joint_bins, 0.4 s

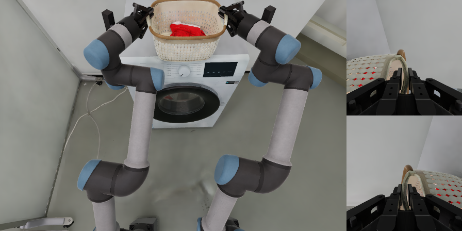R joints -196 -51 23 -141 -42 79, 848 -155 1025, 84 53 -13, -8 -12 -99, 10. L joints -191 -50 20 -143 -111 -85, 848 126 1028, 84 -53 -12, 8 -10 99, 11. Camera 224 58 1468, 41 -1 -91, -4 -100 0

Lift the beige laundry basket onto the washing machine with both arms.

128 128 129 127 128 128 1 128 128 128 127 128 128 1
